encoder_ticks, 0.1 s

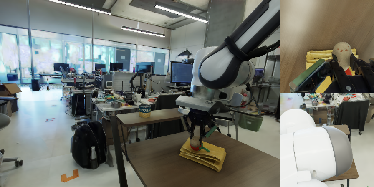R joints 15 40 -4 -105 3 145 71, 631 129 109, 0 1 -100, 89 46 0, 29. Camera 277 547 371, 89 -42 -17, -42 -91 5
2215,2502,2006,858,2087,3695,2861,29

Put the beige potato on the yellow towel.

2185,2467,1998,828,2081,3692,2818,0
